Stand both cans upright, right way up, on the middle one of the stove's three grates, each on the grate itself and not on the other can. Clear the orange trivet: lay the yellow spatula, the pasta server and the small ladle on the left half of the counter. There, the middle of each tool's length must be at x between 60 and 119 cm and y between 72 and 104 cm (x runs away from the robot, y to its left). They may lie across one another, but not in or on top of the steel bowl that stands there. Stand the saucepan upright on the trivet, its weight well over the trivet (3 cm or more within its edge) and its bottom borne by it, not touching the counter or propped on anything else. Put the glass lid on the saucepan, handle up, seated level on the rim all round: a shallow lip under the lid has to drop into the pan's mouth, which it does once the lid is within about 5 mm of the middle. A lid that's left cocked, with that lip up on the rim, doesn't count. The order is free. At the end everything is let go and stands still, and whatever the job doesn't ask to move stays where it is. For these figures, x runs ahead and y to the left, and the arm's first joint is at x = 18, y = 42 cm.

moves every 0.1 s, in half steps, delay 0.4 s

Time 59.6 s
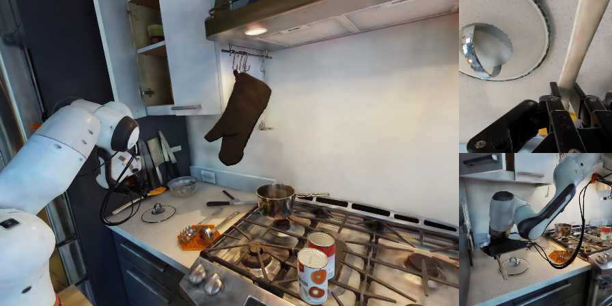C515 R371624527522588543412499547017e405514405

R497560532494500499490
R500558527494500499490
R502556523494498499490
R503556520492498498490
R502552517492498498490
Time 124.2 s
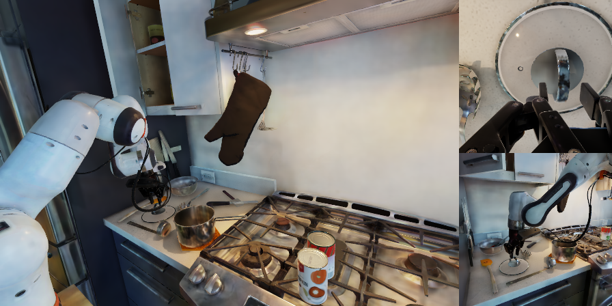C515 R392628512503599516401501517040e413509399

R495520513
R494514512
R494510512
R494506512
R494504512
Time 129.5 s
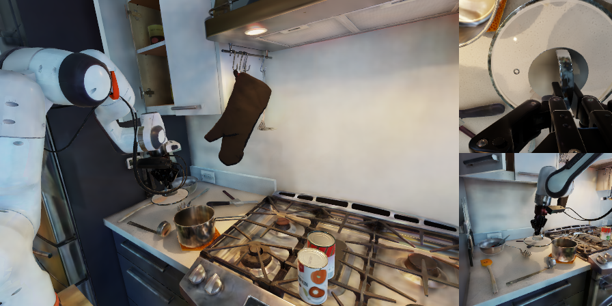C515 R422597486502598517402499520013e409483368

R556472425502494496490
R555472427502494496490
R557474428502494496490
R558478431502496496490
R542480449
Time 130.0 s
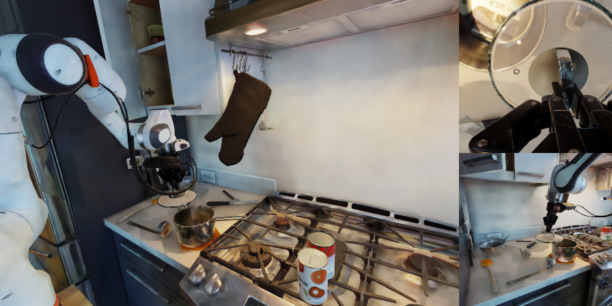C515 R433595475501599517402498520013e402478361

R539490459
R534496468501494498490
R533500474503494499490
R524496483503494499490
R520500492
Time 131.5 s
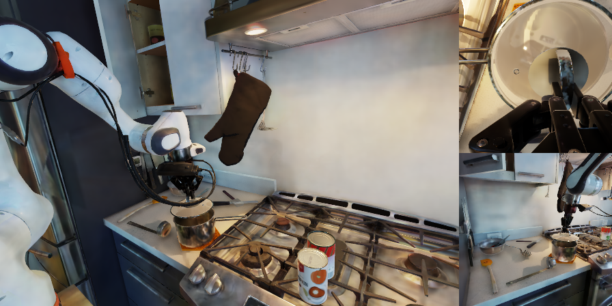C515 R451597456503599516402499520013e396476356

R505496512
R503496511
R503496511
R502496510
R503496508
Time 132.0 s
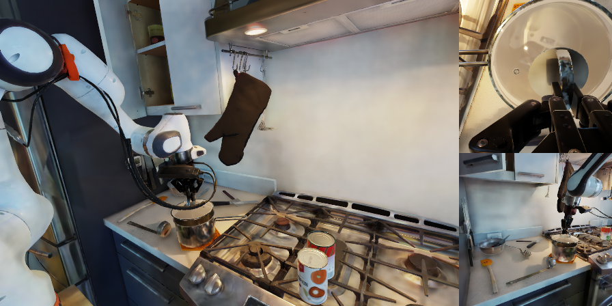C515 R451599456502599516402499519013e398476357

R501498507
R501498507
R499498506
R500498504
hold
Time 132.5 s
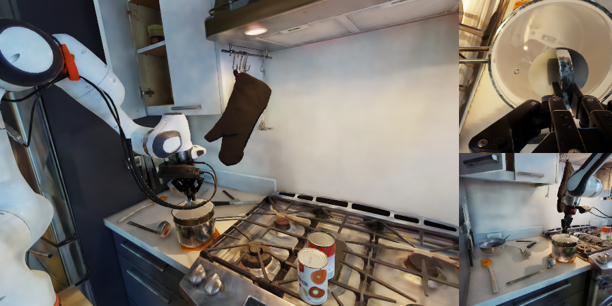C515 R452599456503599517402500518013e398476357

hold
hold
hold
hold
R499506497
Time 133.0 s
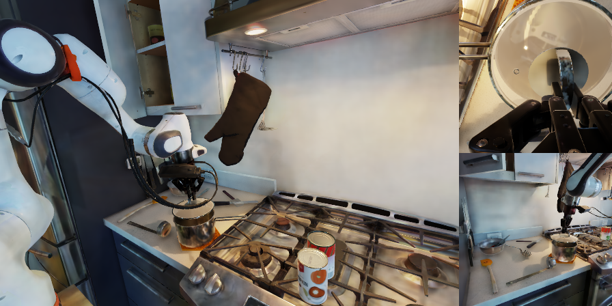C515 R452599457503598517402499517013e399477357

R499514497
R500520496
R499524497
R501526498
R501526498
R501520498
R501520498
R499522497501506498490
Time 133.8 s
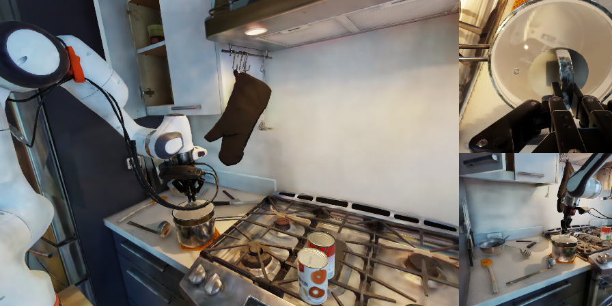C515 R452601457502599517401499516013e401477357

R500518496501506498490
R500520496501506498490
R500522496501506498490
R500518496501506498490
R501514494501506498490
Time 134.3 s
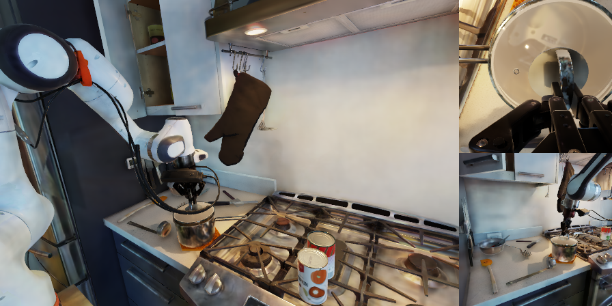C515 R452604458501599517401499515013e404478358

R501510494501506498490
R501508494501506498490
R501506494501506498490
R502506492499506497490
R501506494
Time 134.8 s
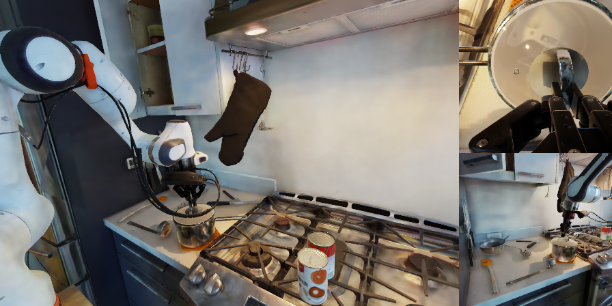C515 R452606458501599517401498515013e406478359

R498504495
R496502498
R495502497
R495502497
R496500495
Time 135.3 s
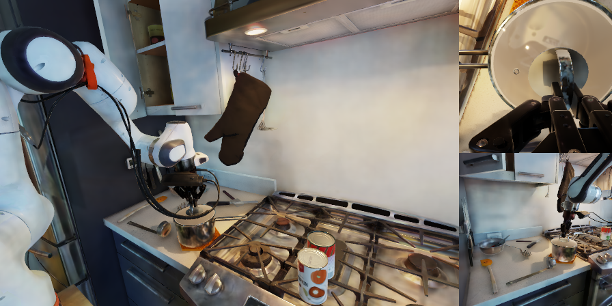C515 R453607457502598517401499517013e406478359

R497500496
R498500495
R498500495
R498500495
R498500495
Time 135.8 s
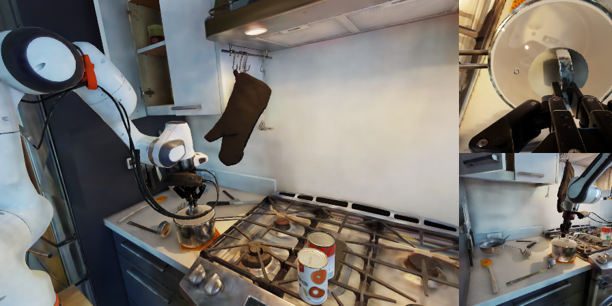C515 R452607457502598517402499518013e406478359

R500500496
R499500497
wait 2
R500500500500500500527
R500500500500500500527
R500500500500500500526
R502498501502500501516
R503496504502500501507
R503496504
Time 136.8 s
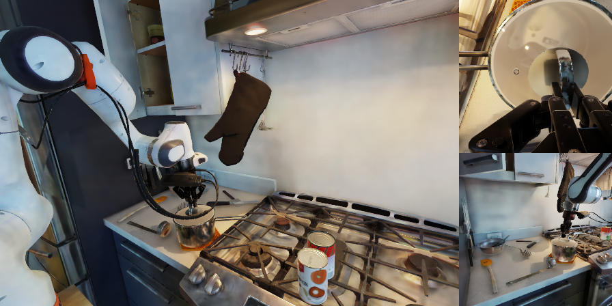C515 R452607457502599517402499517024e406478359

R503498504
hold
hold
hold
hold
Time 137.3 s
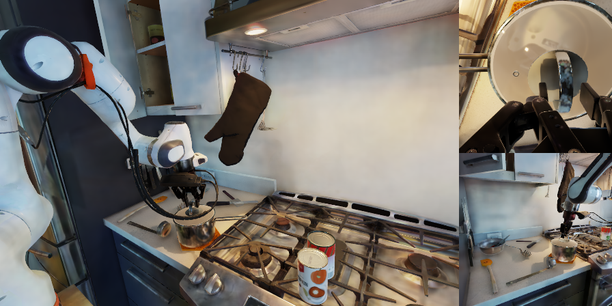C515 R452607457502599517402499518040e405478359

hold
hold
hold
hold
hold
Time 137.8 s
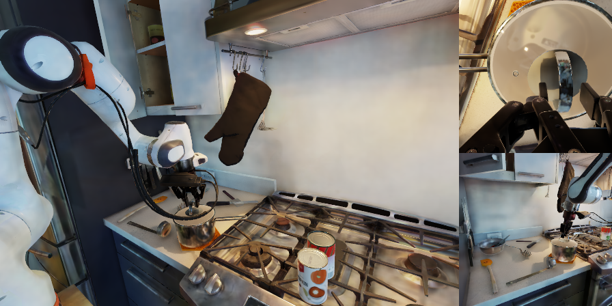C515 R452607457502599517402499518040e405478359

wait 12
R497484496
R496468491
R490448479
R487432464
R483430451494500495500
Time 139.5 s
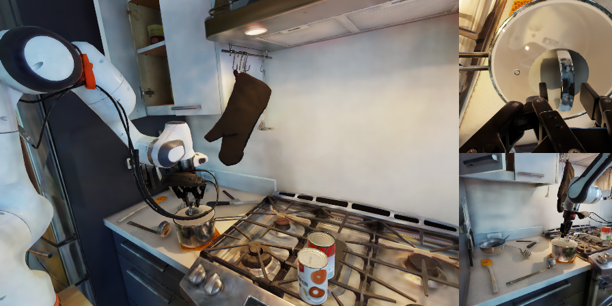C515 R452607457502598517402499518040e405478358

R480434443493500492500
R478448442493500492500
R480462443492500494500
R484476453494500495500
R491486461493500496500
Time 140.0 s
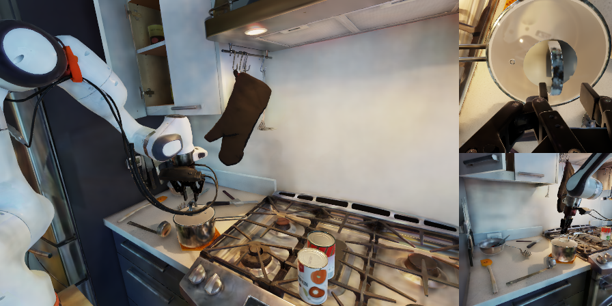C515 R450598457499598521402496517040e397476356

R494492468495500497500
R496494473495502497500
R497494476
R497494476
R497492480
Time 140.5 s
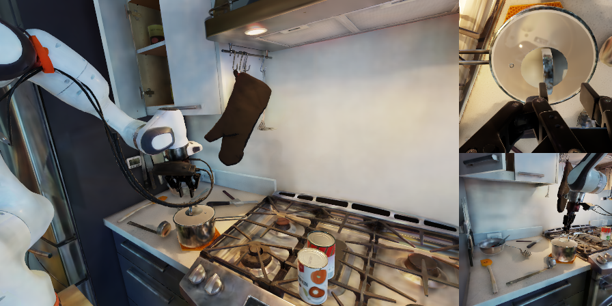C515 R448594453501598519401498517040e387475354

R497494485
R497494492
R497498496
hold
hold
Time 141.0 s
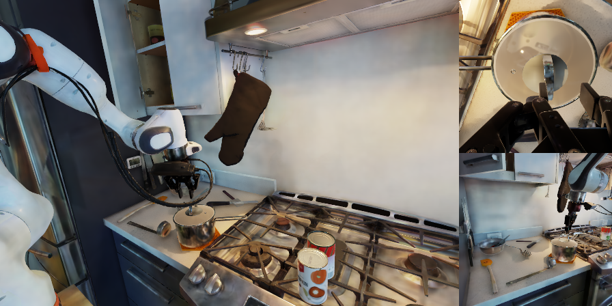C515 R448593450502598518401499517040e385475353

R501504503
R500502504
R500502504
R500502504
R500502504
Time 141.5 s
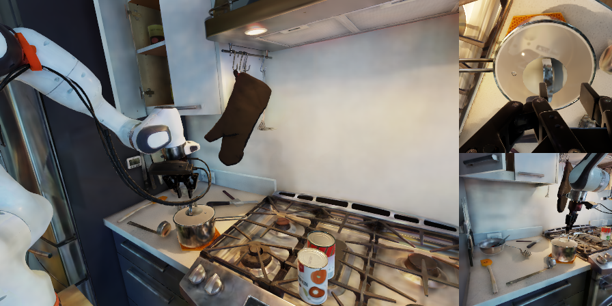C515 R448593449503598517402500517040e383475352

R500502504
R500502504
R500502504
R500502504
R500502504
R502500505
R502498505
R502498505
R503498504
hold
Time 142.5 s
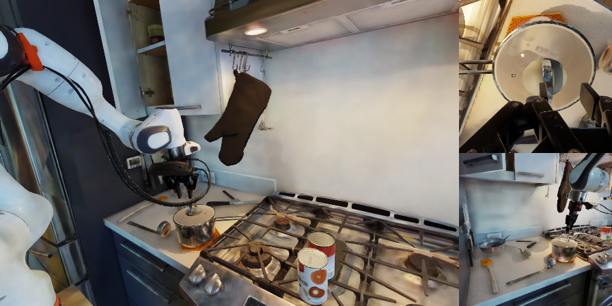C515 R448593449502599517402499518040e384475353

hold
hold
hold
hold
hold
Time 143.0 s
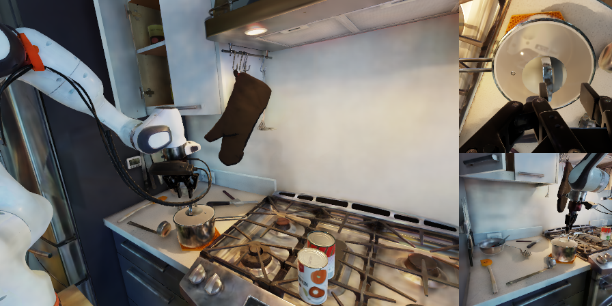C515 R448593450502598518402499518040e384475353

hold
hold
hold
hold
hold
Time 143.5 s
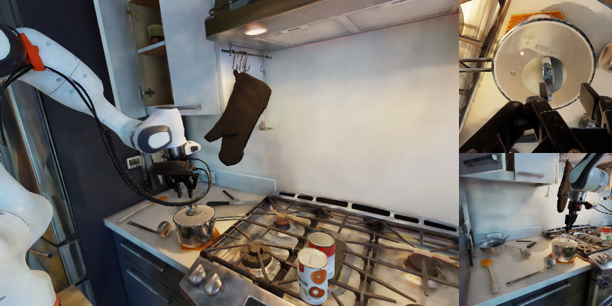C515 R448593450502598518402499518040e384475353

hold
hold
hold
hold
hold
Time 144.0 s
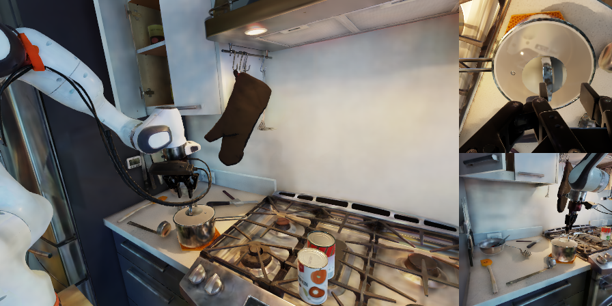C515 R448593450502598518402499518040e384475353

done
